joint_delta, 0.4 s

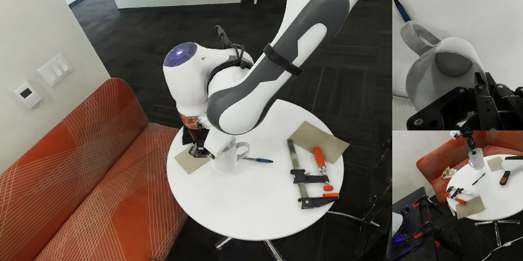R joints 9 44 12 -95 -18 136 41, 643 216 144, 0 -6 -100, 20 98 -6, 6. Camera 362 531 699, 49 -49 -72, -82 -53 -20

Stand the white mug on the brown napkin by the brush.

R474564537608461446262494
